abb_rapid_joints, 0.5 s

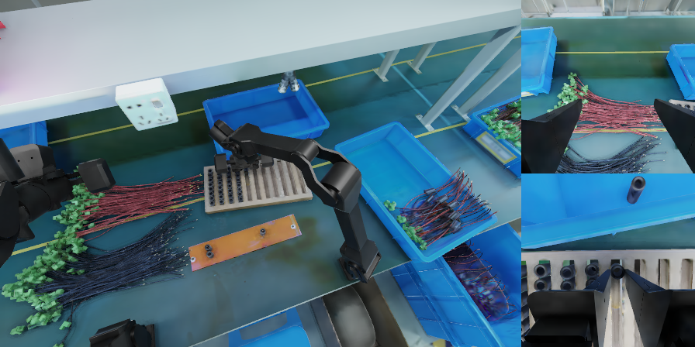R joints 32 123 94 -48 13 40, 409 -87 46, 31 -7 -95, -16 -99 3, 14. L joints 0 71 74 -45 1 0, 353 299 282, 75 -1 -66, -1 -100 1, 86. Camera 0 -16 715, 47 -15 -87, -30 -95 0
T_ROB_R: MoveAbsJ [32.4,122.6,93.7,-47.7,13.2,39.5], vmax, fine, tool0;
T_ROB_R: g_MoveTo 14.3;
T_ROB_L: MoveAbsJ [0.2,70.9,73.8,-44.7,0.7,0.1], vmax, fine, tool0;
T_ROB_L: g_MoveTo 86.0;

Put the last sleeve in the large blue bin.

T_ROB_R: MoveAbsJ [32.6,120.0,96.4,-51.6,13.7,39.7], vmax, fine, tool0;
T_ROB_R: g_MoveTo 10.0;
